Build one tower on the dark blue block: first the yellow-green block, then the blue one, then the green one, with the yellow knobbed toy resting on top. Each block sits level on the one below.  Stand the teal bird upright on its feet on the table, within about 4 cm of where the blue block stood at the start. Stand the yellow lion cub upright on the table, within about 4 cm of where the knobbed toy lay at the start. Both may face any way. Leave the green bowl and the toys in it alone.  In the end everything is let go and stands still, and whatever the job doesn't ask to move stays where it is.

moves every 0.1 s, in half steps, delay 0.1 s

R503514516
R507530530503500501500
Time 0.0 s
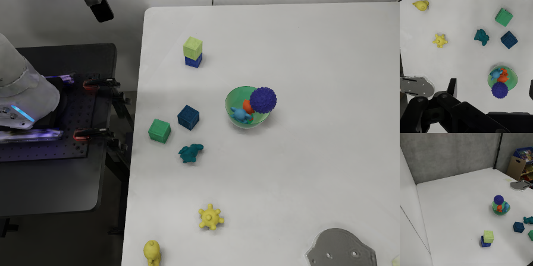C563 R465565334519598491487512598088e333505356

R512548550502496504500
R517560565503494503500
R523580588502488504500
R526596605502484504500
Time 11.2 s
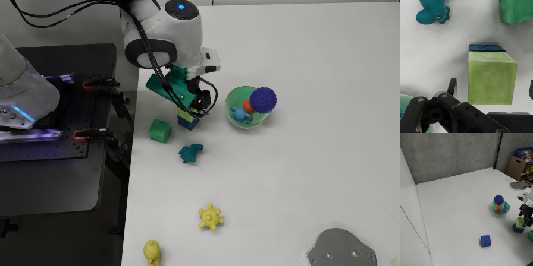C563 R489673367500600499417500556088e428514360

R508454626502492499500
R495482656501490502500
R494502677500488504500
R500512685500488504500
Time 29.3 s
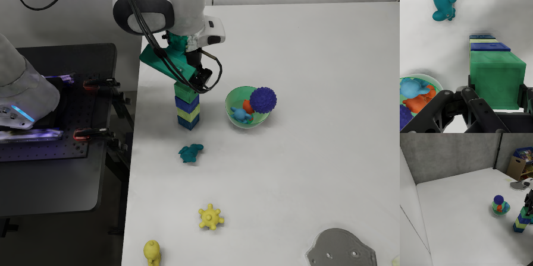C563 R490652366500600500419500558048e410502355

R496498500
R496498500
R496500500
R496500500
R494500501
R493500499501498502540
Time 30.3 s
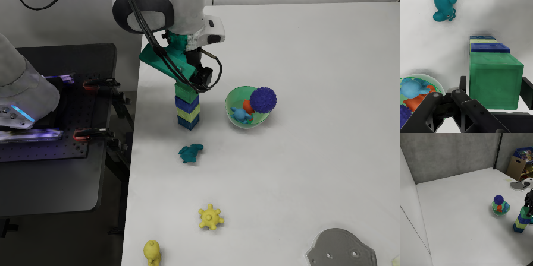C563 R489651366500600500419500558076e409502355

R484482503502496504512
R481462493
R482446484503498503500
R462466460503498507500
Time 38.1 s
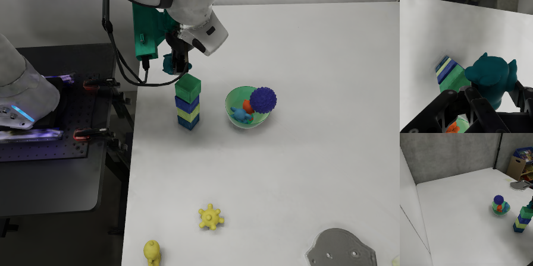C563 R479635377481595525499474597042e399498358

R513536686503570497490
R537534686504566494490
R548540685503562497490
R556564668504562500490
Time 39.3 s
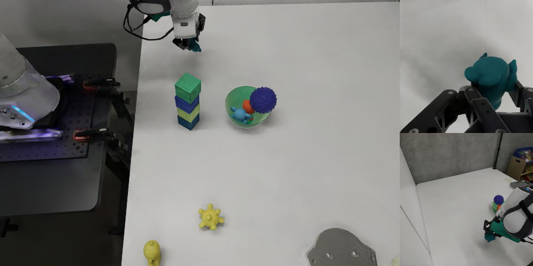C563 R491681433509595529570473566042e436526378

R526584523504506500490
R524550518
R521528512
R509518509503500503490
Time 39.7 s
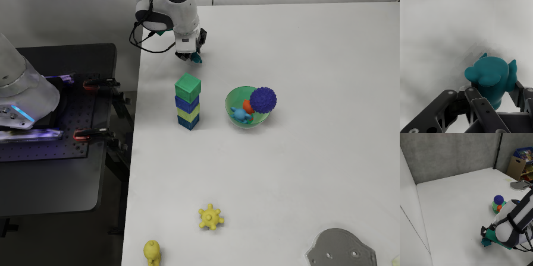C563 R493692435510595529572473563042e444538380

R498514505503502505490
R497510503
R500506504
R503502505
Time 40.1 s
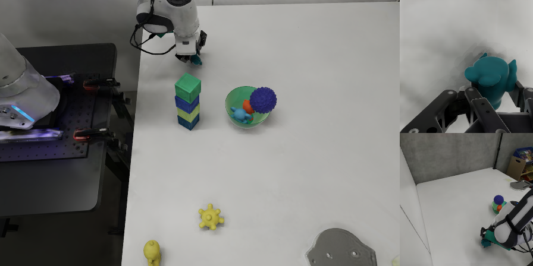C563 R492694435510595529573473563042e445539380

R504500505
R504500505
R504500505
R504500505
R501500506
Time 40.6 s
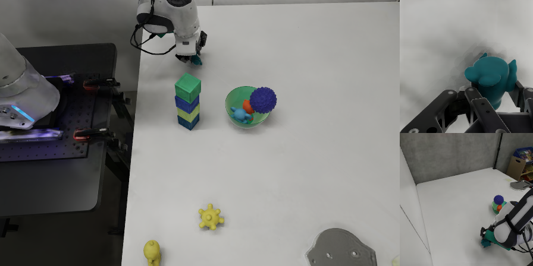C563 R493694435510595529574473562042e445540380

R500500504
hold
hold
hold
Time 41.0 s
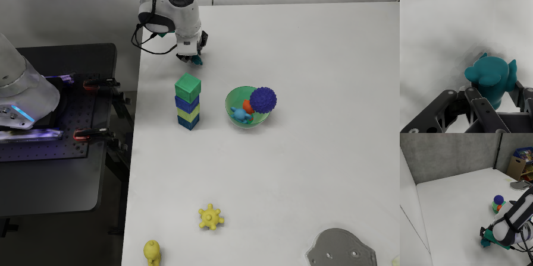C563 R493694435509595530574474562042e445540380

hold
hold
R498498501500500500540
R498498501500500500540
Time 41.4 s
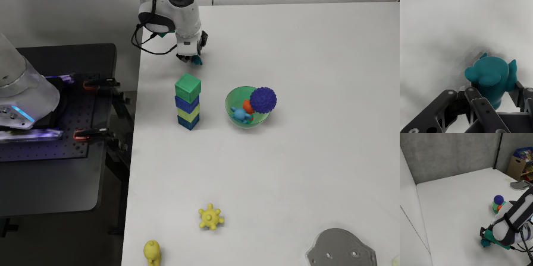C563 R493694435508595530573474563042e445540380

R498498501500500500540
R499498498500500500538
R498498505502496499528
R497500512503492501519
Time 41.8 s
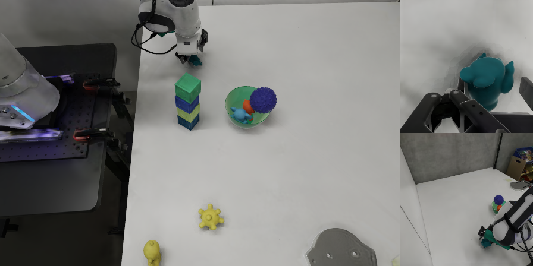C563 R493694436508595530573474563079e445540380

R499500512508492503509
R502500508512494508500
R502500504527490521500
R504500500540486534500
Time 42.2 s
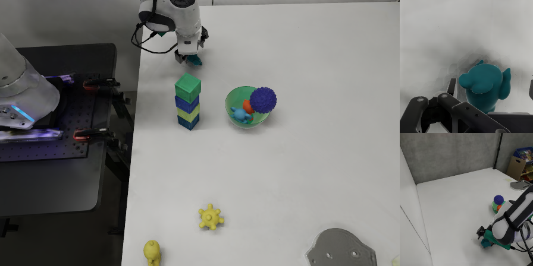C563 R491693438503594535572474564088e447541374

R507500497553482544500
R512502492559482548500
R509510491547490540500
R505520496534496531500
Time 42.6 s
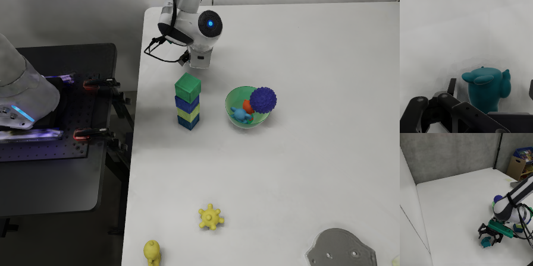C563 R491691436478578558573474563088e451547357

R496524506516498517500
R492520517506496508500
R492514517
R495508509
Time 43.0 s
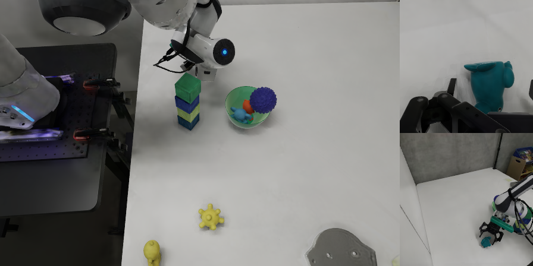C563 R491693437473570566576473560088e453554349

R496508500494496501500
R496510495494496501500
R496510495495498503500
R497510495495500503500
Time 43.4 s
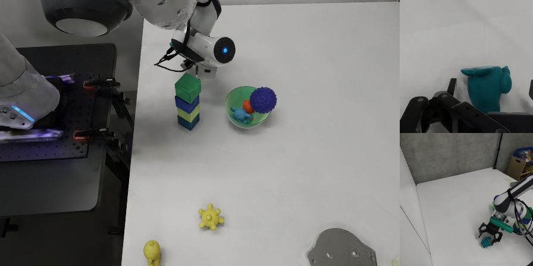C563 R491693438472571565574473561088e453555349

R499508494
R500506496
R500504496
hold
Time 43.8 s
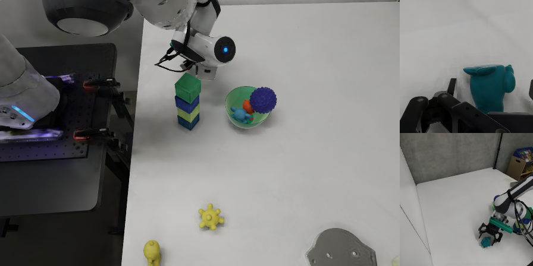C563 R491694437472572564575475562088e454555350

hold
hold
hold
R500500500500500500460
R498500501500500500460
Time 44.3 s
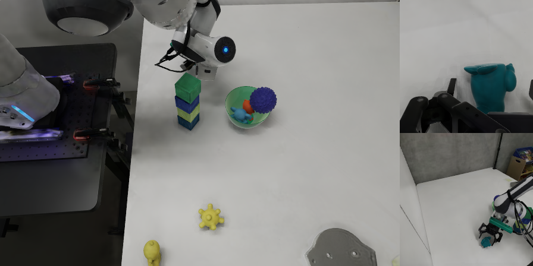C563 R491694437472572564575475562085e454555350

R498500501500500500460
R498500501500500500460
R498500501500500500460
R500500500500500500460
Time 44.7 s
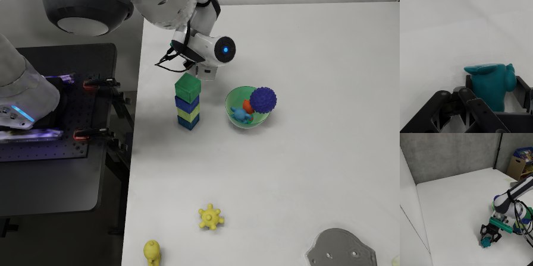C563 R491694437472572564575475562044e454555350

R498500501500500500460
R498500501500500500460
R498500501500500500460
R495486504501502502460
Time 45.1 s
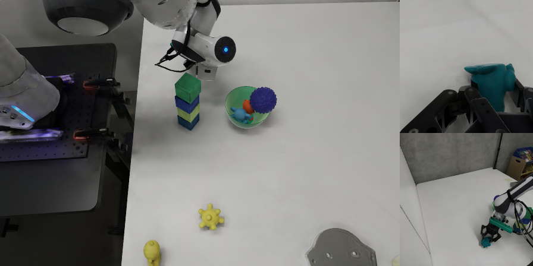C563 R491694437472572564575475562043e454555350

R495472509499504503490
R496458500493504499490
R495444489487504495490
R497440484467506476490
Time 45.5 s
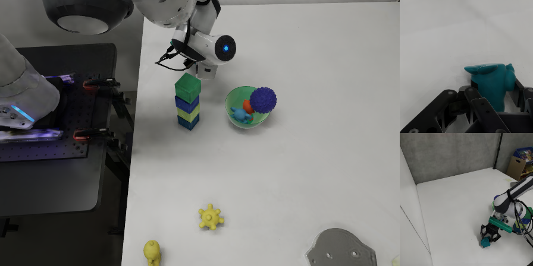C563 R491692438472573563576476561043e453551353

R499442478446508459490
R493448481433508450490
R489450481426510444490
R492450482432510448490
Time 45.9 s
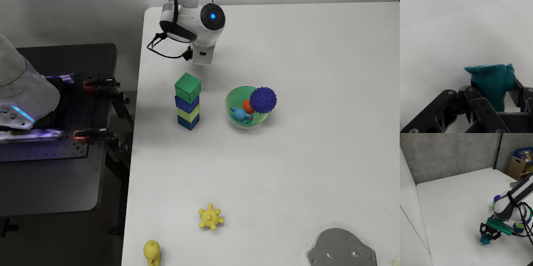C563 R493689437491591541574478564043e446539368

R497450479440508451490
R496464471448508460490
R494482463452508467490
R502488466457510469490
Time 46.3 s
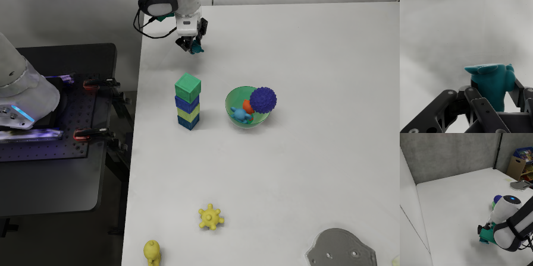C563 R493684437513598513572482567042e428530398

R514486474458510466490
R516490477456508463490
R513498476452506463490
R512510474441506457490
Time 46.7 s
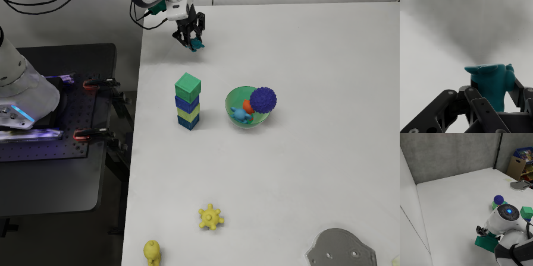C563 R494679437530595491573483567042e405535420

R518518472430506449490
R529524476424508440490
R537528481419506434490
R543544478428502440490
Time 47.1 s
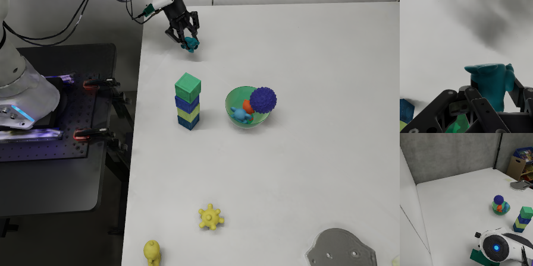C563 R491679436547578459575490566042e378555435

R546558475440500451490
R545574464462500469490
R542582458478502486490e536604501
R538562458486502498490e554548504
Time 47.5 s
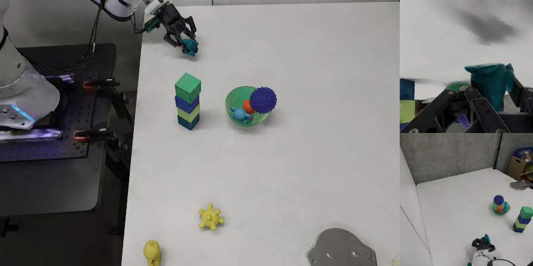C563 R493686436562555445572488569042e363580439

R527544463491504504490
R514532469493506510490
R505528473496506511490
R498526472496504511490
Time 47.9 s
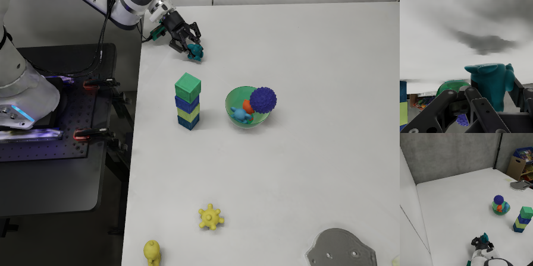C563 R497688435564552444571488569042e365586439

R496526471496504511490
R497526469496504511490
R496524471498504510490
R496518482500504509490
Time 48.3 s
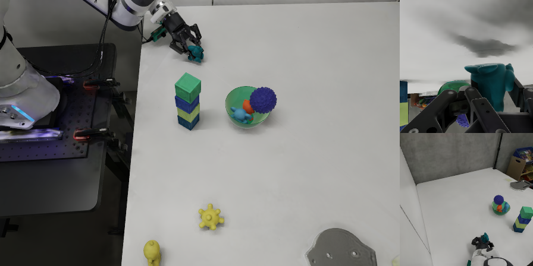C563 R497690432562552442572490569042e367586439

R495510494501502506490
R495504503
R495500504
R497498503
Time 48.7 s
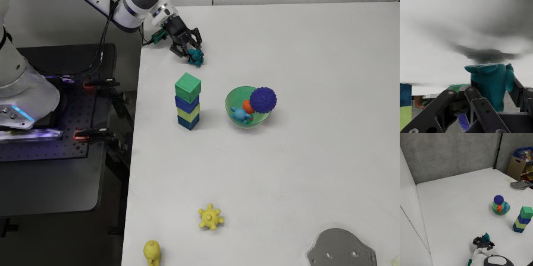C563 R497691431560554441573491567042e369585439

hold
R500500496
R501500493
R501500493
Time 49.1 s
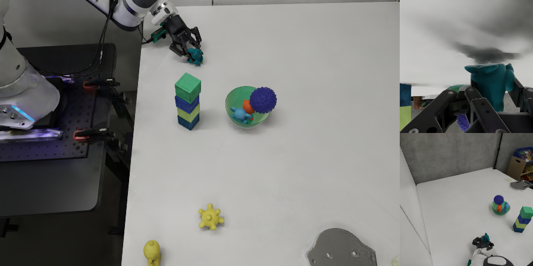C563 R496691432560555442573492568042e369584439

R500500496
hold
hold
hold
R501498497500500500540
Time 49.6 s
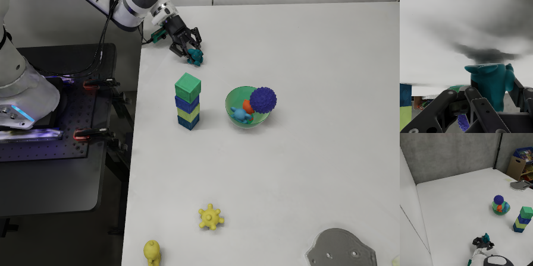C563 R497691431560555441573492568042e369584439

R500498500500500500540
R500498500500498500540
R500498500500498500538
R501498502500500500528
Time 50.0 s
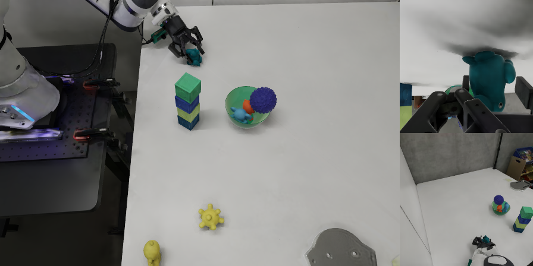C563 R497691431560555441573493568070e369584439

R501498502500500500518
R501498502500500500508
hold
hold
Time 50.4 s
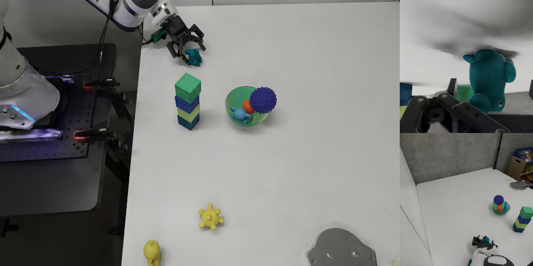C563 R497691431560555441573493568088e369584439

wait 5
R494484505499500498500
R487470506498502496500
R468456521497502499500
R452446533495500503500e465446501
R441420540e459418497
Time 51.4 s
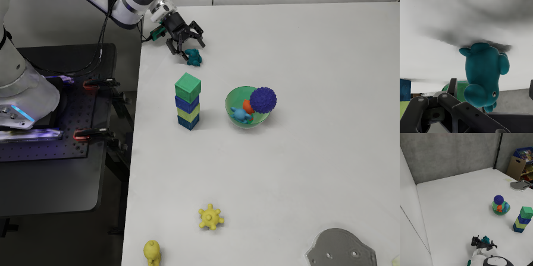C563 R495687434561554441572492568088e366581439

R440398537498500505500
R453362528504498509500
R466338518509496514500
R481326491511496519500
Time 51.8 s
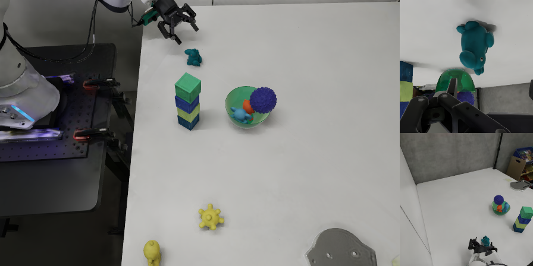C563 R489670442562554444570493571088e360568437

R487324471513496523500
R510354425514496525500
R527382391516496526500
R539436361516492530500
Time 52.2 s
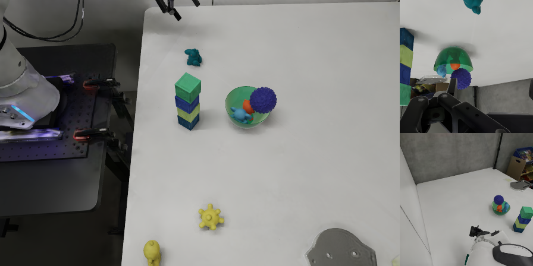C563 R493644435558562447569496572088e360547433

R547476348517488532500
R558506348520486533500
R567516350523486531500
R580514364527484529500
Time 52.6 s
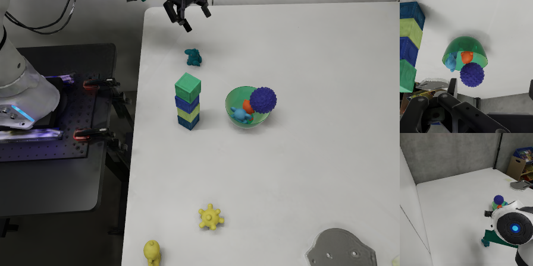C563 R502641409551572453566503575088e375531425

R587514378530484528500
R588510380532482527500
R585506379531482525500
R568506370530486526500
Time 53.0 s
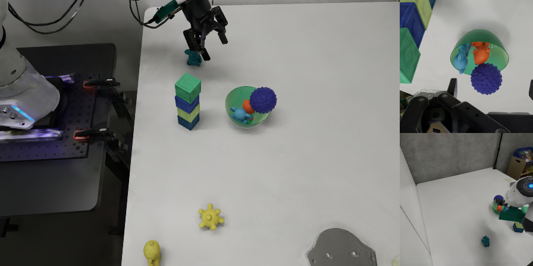C563 R514646384542583463560505580088e400521411

R555506362528488527500
R543504359526490523500
R535504356525492521500
R520506348523490520500
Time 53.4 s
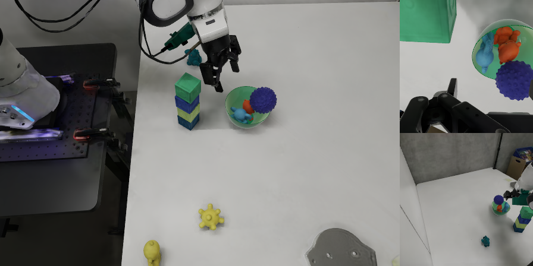C563 R520649359531592476556503583088e418513386

R506514341521490521500
R484528336519490527500
R467544333518490529500
R455550336517490527500
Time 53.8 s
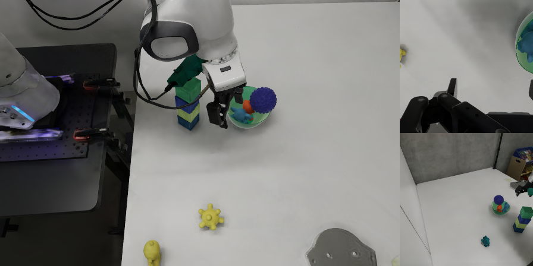C563 R518652332521597485551502586088e424511362

R451550337519492527500
R452558339518492525500
R455566340517494523500
R462586350516494519500
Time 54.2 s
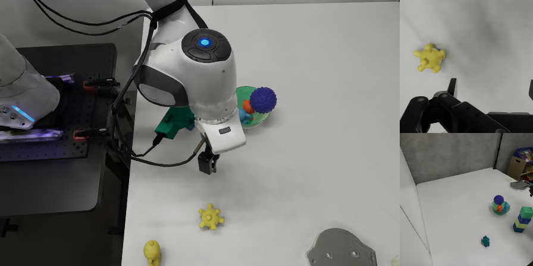C563 R508656305510599493545502589088e426513346

R466602359515496517500
R481612392513498514500
R495616418511500510500
R501602455509502509500
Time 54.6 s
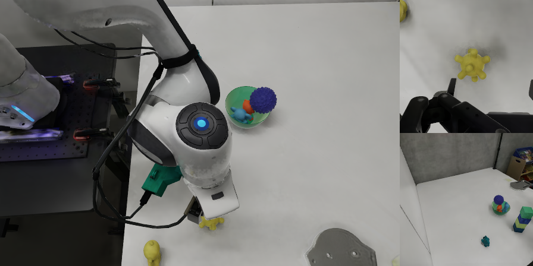C563 R502666284503600497542501591088e430520335

R502588479506504508500
R503562497505504506500
R505542502504504505500
R505530502503506503500
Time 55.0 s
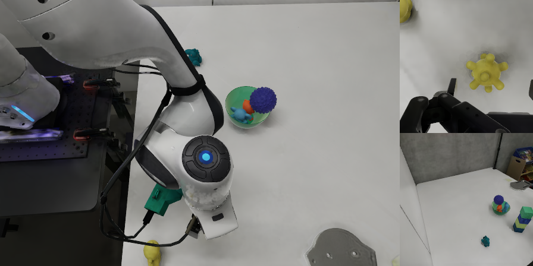C563 R501674282501600498542501591088e434526331

R504524500503506503500
R503524501503506503500e509518485
R501526502503506503500e509518485
R501524502503506503500
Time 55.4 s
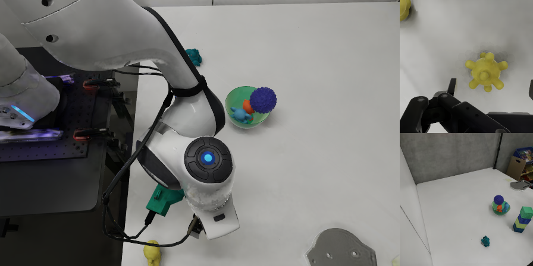C563 R502675282501600499542501591088e435527331

R499520498503506503500
R501512497
R502504499
hold
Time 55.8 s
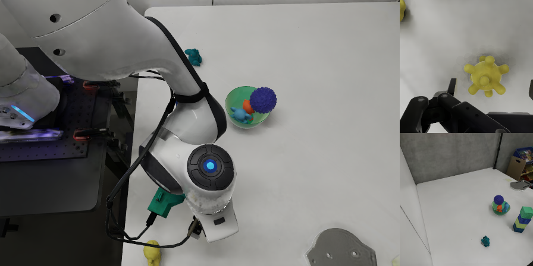C563 R502678282500600501544499590088e435529329

R500494500
R498494501
R496496500
R496496500
